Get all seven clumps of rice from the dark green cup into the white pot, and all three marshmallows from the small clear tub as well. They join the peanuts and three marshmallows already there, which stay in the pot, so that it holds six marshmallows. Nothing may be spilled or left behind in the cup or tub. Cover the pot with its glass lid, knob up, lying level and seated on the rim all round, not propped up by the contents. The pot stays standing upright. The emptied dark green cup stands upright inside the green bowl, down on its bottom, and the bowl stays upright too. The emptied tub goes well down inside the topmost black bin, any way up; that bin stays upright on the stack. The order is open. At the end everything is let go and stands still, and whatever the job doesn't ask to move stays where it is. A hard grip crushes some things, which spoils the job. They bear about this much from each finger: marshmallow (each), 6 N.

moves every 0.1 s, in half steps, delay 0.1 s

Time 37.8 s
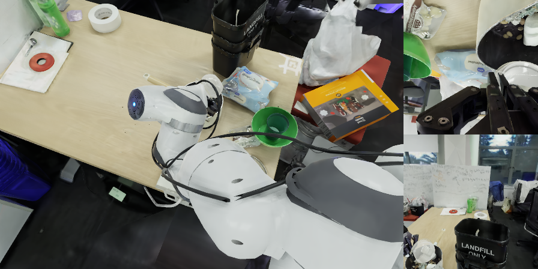C563 R513680374555567550429505570007e539581254

R485496508530502459493
R486500506527500460493
R484502503527500460493
R485506500526502460493
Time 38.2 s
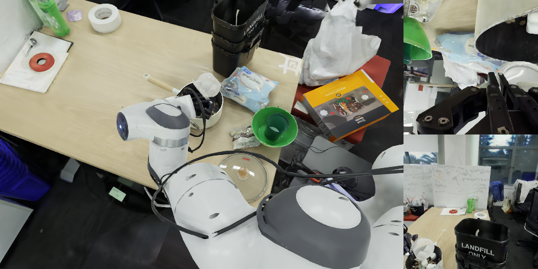C563 R512678374565549558430508571007e536592251

R485508500525502462493
R485510500525502462493
R487510500523502461493
R488512498522502463493
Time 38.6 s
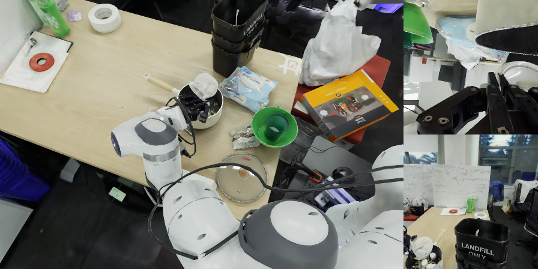C563 R511677373571531563432510572007e533603249

R487514500522502463493
R489516501516502471493
R492518504511504480493e489550528
R496518505504504489493e491532527
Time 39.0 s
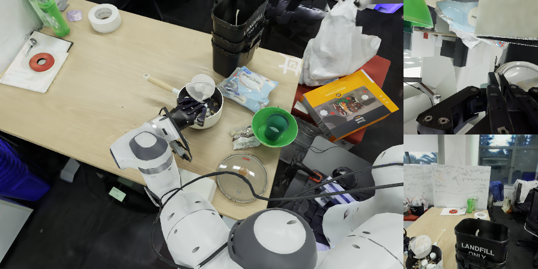C563 R509677373574515566432512573007e532613249

R499518504501506492493
R500516500497506495493
R501516498497506495493
R498516499497504495493
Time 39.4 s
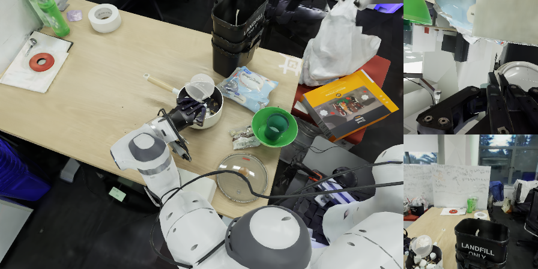C563 R509677373575512565433512574007e532615251

R498514499
R498508499
hold
hold
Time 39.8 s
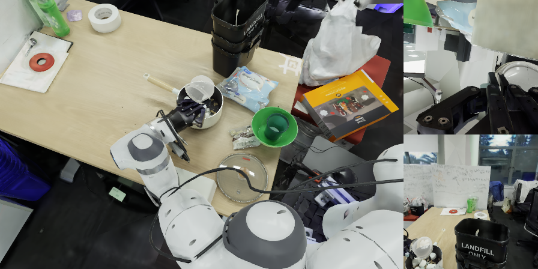C563 R509679373576511564435513575007e531616253

hold
hold
hold
hold
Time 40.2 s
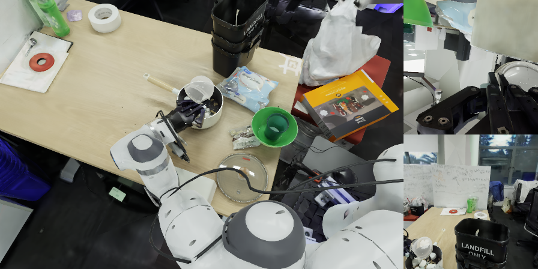C563 R509680373576510564435514574007e531617253

hold
hold
hold
hold
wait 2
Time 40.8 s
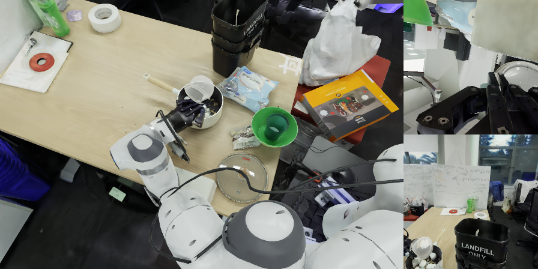C563 R509679373576510564435514574007e531617253

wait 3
R504462501500508515493
R506422506500518527493
R510394514498526539493
R513386519495530547493
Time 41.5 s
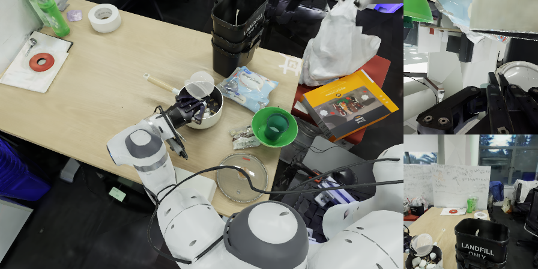C563 R509673374577513562437509577007e531614253

R515394524492530550493
R516406528492530550493
R515418532492530550493
R514426536494530551493e516400568
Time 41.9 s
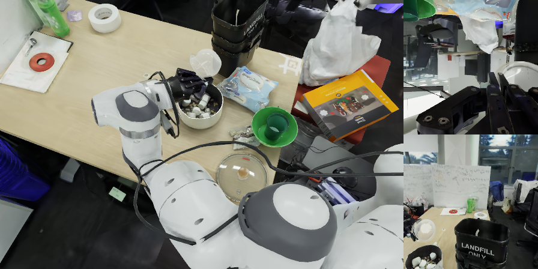C563 R510654378580532550448497585007e532599257

R511432539495532549493e518408573
R504432539497532549493
R499432542501534551493
R495428542501534551493
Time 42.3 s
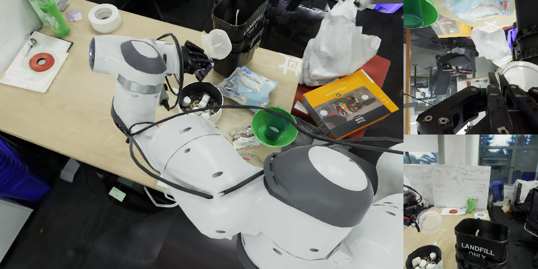C563 R514643384577552537462490592007e535587266

R493426542502534551493
R492424544503534549493
R494426546503534549493
R493430548503534549493
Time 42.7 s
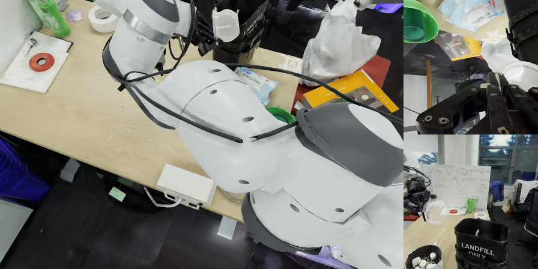C563 R516631391567569526480484597007e539577275

R495438555501534549493
R497444562501534549493
R498454571502534547493
R500462578502536547493
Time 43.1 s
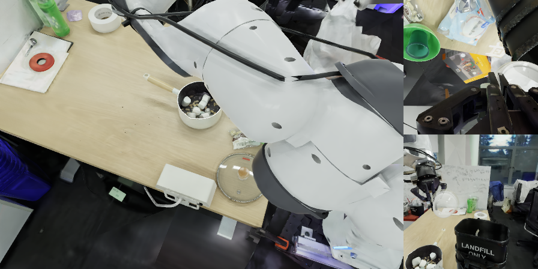C563 R518622399552584516499482598007e544570286

R500474584502536545493
R501482589502536545493
R494490563502526532493e536492572
R494494565500526532493
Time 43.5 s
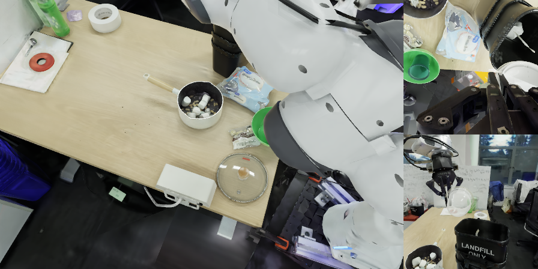C563 R522618411533594509517485597007e549567297

R492496571502526534493
R487496561502524528493
R495496574503526530493
R496496578503526530493
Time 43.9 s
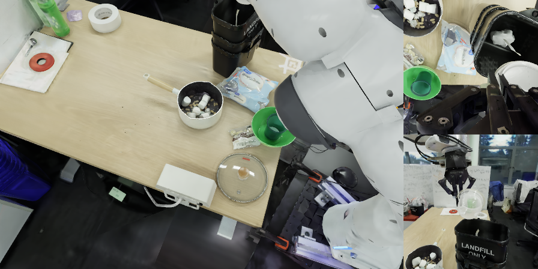C563 R524618420519598505529490595007e555566307

R495498574503524528493
R498500571503522524493
R494504563502520520493
R490506556503518516493
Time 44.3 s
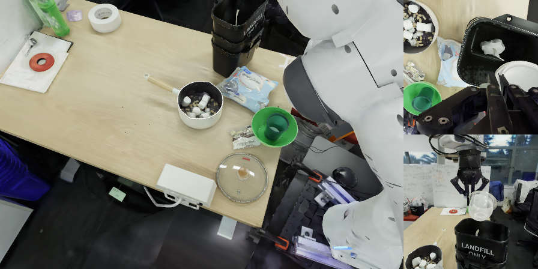C563 R527617429506600503538495592007e559567315

R488508549503516511493
R488510542503514509493
R489512541504514508493
R492516539503514505493
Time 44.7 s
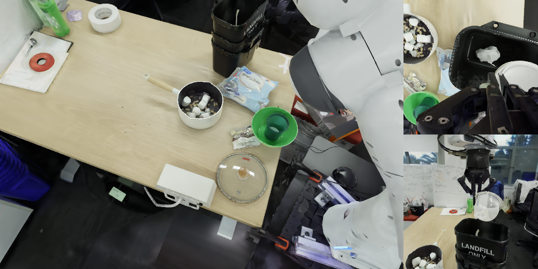C563 R527616433498600502542499591007e562567319

R491516541503514505493
R493518542503512503493
R494518538503512503493
R492518531502510501493
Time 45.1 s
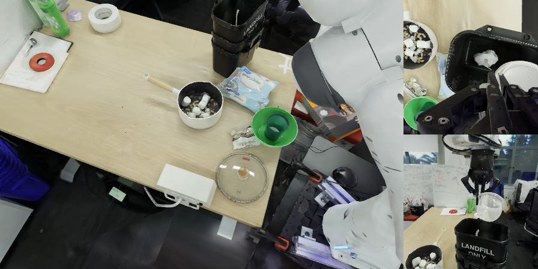C563 R528616436494600502545500590007e564568321

R490516526503510499493
R488514524503510499493
R489514522503508499493
R489516520503508499493
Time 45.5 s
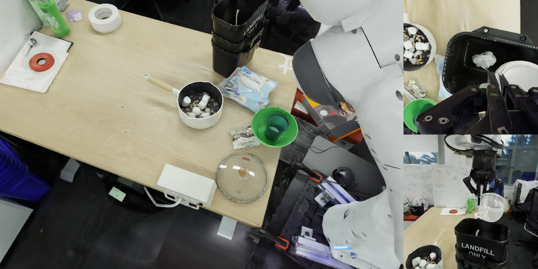C563 R528616437493600503545501589007e564569323

R492514518503506497493
R495510515503506497493
R497504510
R498498506
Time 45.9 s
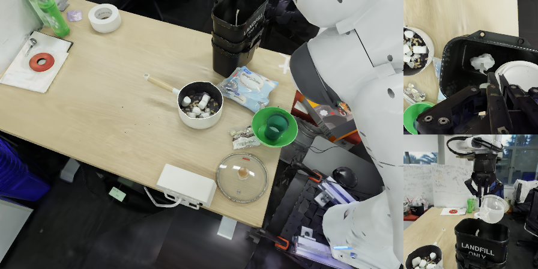C563 R527619439495600503548500588007e564571324

R499496502
R500494500
R503496499
hold
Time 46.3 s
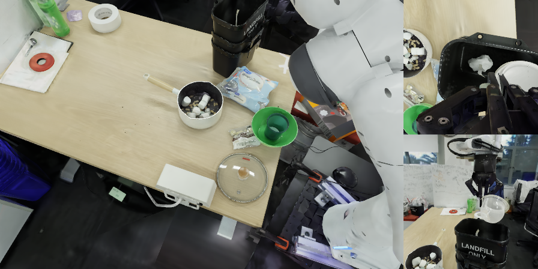C563 R526619440495600504549499587007e564572325

R503498497
R501498496
R501498496
R501498496
R501498496
R501498496
R501500496
R501500496
R501502496
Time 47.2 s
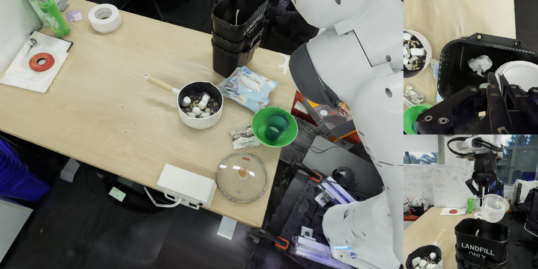C563 R526618440495600505549498587007e564572325

R501502496
R501502496
hold
hold
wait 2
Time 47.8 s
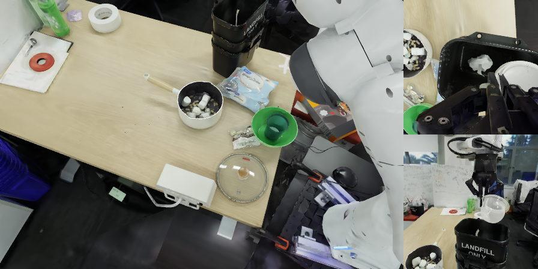C563 R527618440495600504549499587007e564571325

hold
hold
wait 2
R500530500499502497493
R497558497495508496493
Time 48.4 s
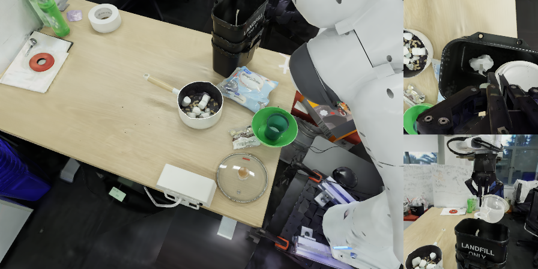C563 R526619440495600504549499587007e564571324

R494584498496508494493
R493600502496510492494
R492610506497508491493
R494610506496508492493
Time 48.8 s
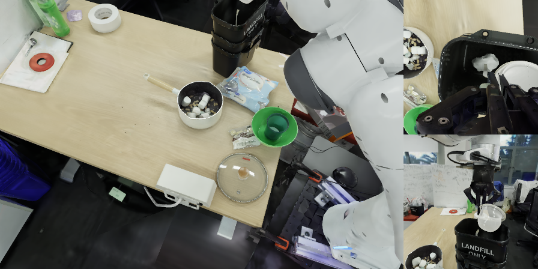C563 R527628438497600501551501586007e561573323

R493608508497506495493
R495606509499506497493
R495604509
R495604509
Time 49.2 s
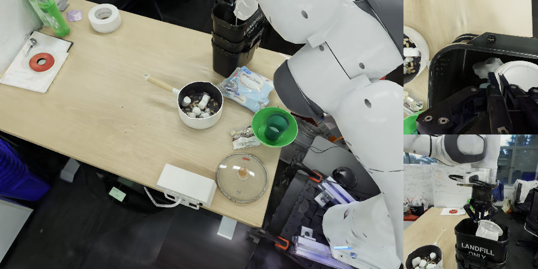C563 R526644438500600499553501585007e558577323

R495588509
R496574507e492516504
R496552507e496510505
R496536507
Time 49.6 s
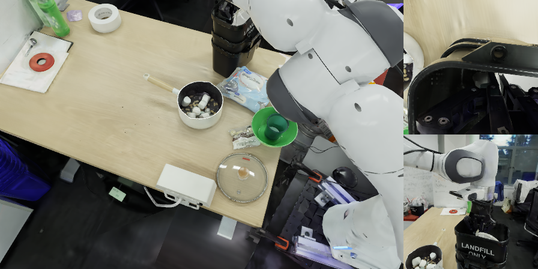C563 R526656438500600499554501584007e555580323

R499522508
R500522506
R500522506
R501520504
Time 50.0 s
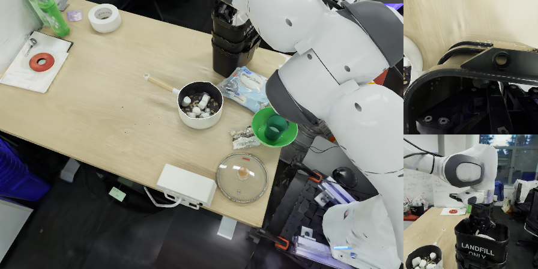C563 R526658438500600500554501584007e555581323

R501518504501498498516
R500516506501498498516
R501516504501498498516
R500512506501498498507
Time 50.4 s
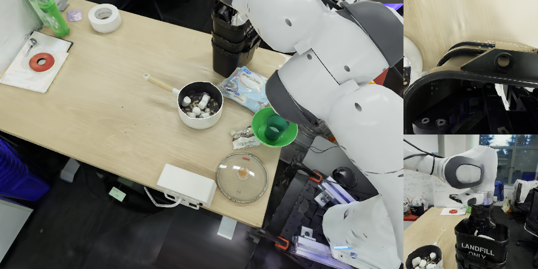C563 R525659438499600499554501584019e555581323

R504506508
R504500508
R504498508
R502496507
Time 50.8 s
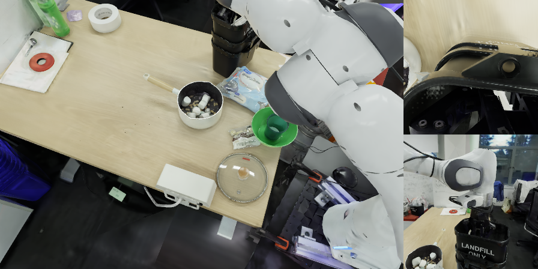C563 R526661438500600500554500584022e555581323

R498496506
R497496503
R495498503
R497456501
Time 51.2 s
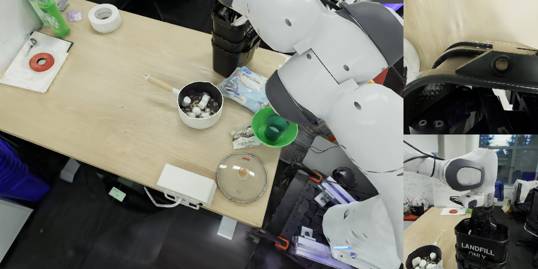C563 R526661439500600500554500584022e555581323

R498414499
R501376496
R501350490
R502340486495504503500
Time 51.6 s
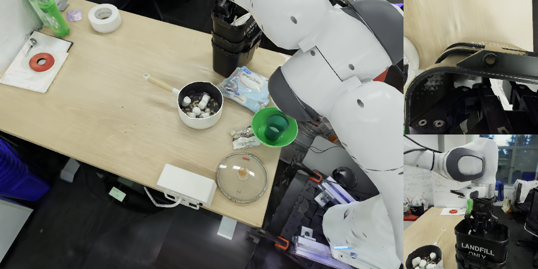C563 R525651441501600502551498586022e557580324

R503342484496506501500
R505390485496506501500
R502440486496508499500
R502482486494508498500
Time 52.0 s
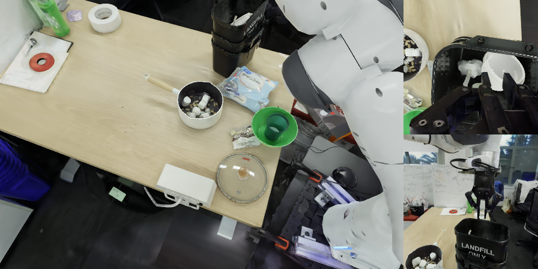C563 R526629441499600502551499586022e562575326

R500502485495506496500
R498506487495506496500
R498506487495506496500
R497502489497506497500
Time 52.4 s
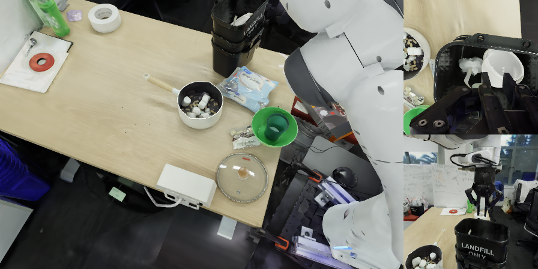C563 R526628440499600501552499586022e563575327

R500500494
hold
hold
hold
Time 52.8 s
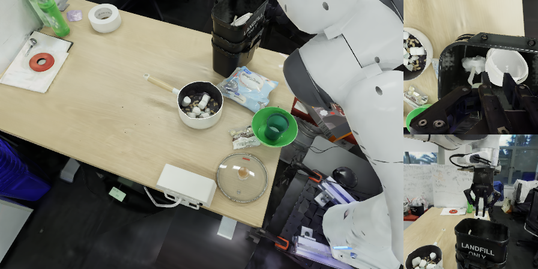C563 R525628439500600500554500584022e563575327

hold
hold
hold
hold
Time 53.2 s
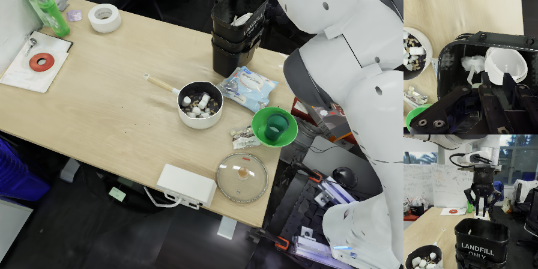C563 R526628439500600500554500584022e563575327

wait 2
R501502471499482502500
R504502442499466502500
R506502416499452504500
R505500399499446508500
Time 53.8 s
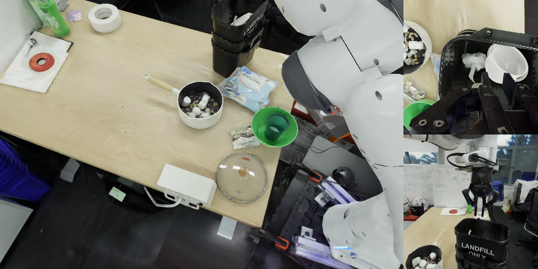C563 R526628437503600500547498588022e561573323

R509502387498444512500
R513508380496442513500
R515514377496440513500
R515520375495440515500
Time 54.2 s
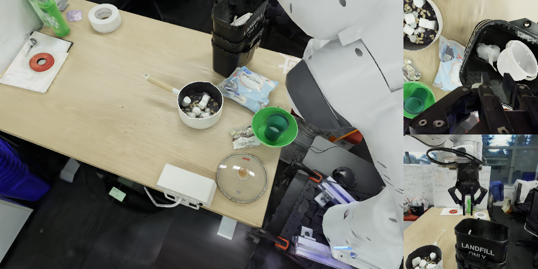C563 R527626424503600502523497597022e559563309

R511526373493438515500
R509532373493438515500
R509542375493438515500e611408429
R506548376493436515500e626414442
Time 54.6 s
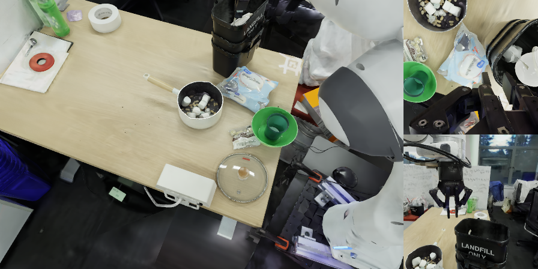C563 R529626410502600502496498600022e565552296

R504558375491436514508
R502564377491438514508
R496554400493452515506
R494558401493450515500
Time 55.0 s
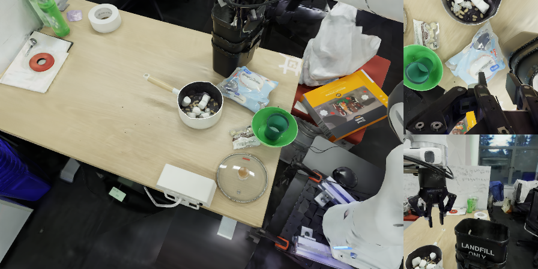C563 R531631397501600500470500596031e577543289

R494560401493448515500
R493552416493454515500
R490554406491452514508
R489556402491448514508
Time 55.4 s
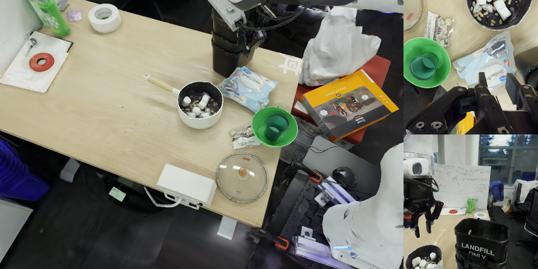C563 R533637388501600498453502588031e589538288

R486548413493456515507
R482552406493452517500
R480554399493446517500
R480546412493454515500
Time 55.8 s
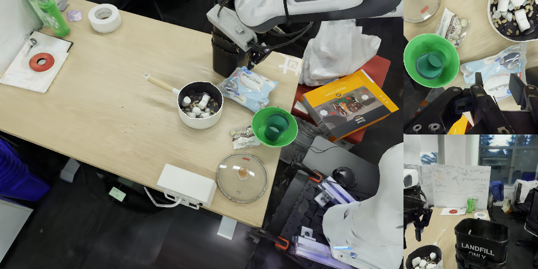C563 R534643379501600496438504578038e601537291

R480548405493452515508
R483550402493448515508
R483542415496454513507
R485546409496452513500
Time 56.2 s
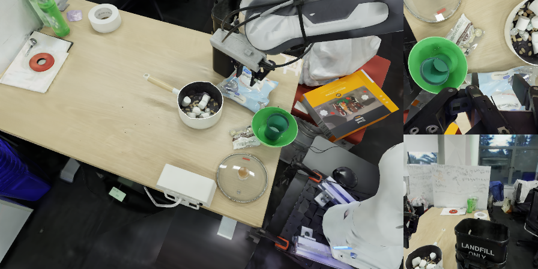C563 R534649369501600493424505565047e610537293

R486548405496448513500
R486540418496454513500
R488544412496452513508
R490546406496448513508e547506503
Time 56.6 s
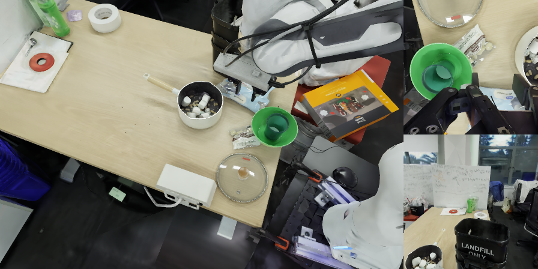C563 R535655360501600491413505550047e616537295

R489538417498454512507e541506503
R491542411498452512500
R494546408498448512500
R493540418496456511500
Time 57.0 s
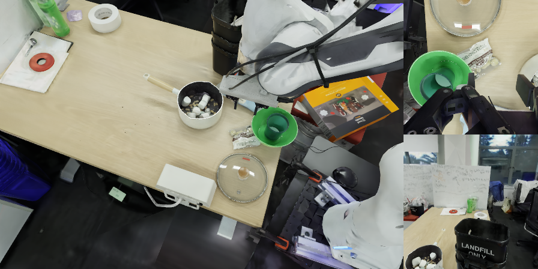C563 R535660350502600490406505532055e619537295

R495546412496454511507
R492550407496452511507
R489548410496454511506
R489556404497452510500
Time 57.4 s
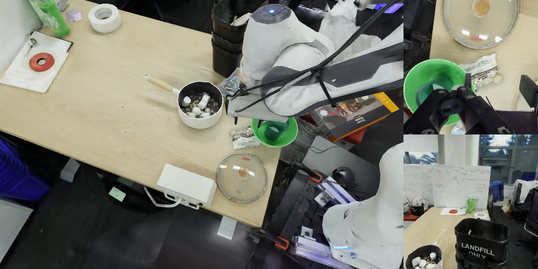C563 R537667342503599489401504515062e620538295

R489560402497452510500
R491562405495454509500
R493548424496464507500
R495546437498468508500
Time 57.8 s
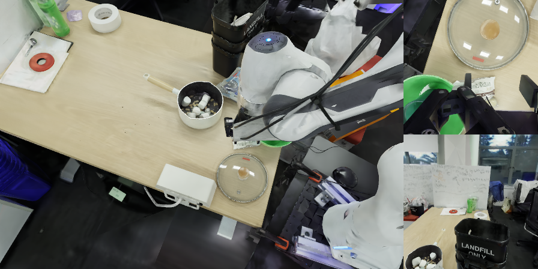C563 R536674331503599488400503498062e619538296

R494542446498470506500
R494542446498472506500e470496495
R494540448498474506500
R494536452498476506500
